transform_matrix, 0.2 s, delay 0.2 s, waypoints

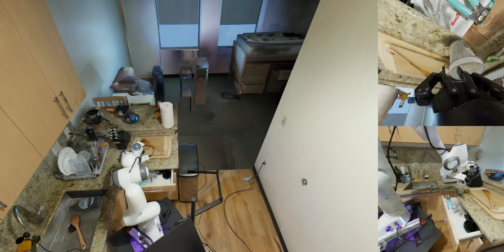R 580 -241 153, 49 -9 -87, 17 99 0, 43. Camera -611 77 1547, 58 -47 -67, -63 -78 0
matrix: -0.856 0.170 0.488 0.580 0.146 0.985 -0.086 -0.241 -0.495 -0.002 -0.869 0.153; gripper: 0.043

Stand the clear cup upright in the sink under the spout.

matrix: -0.861 0.176 0.478 0.580 0.156 0.984 -0.081 -0.240 -0.485 0.005 -0.875 0.154; gripper: 0.039
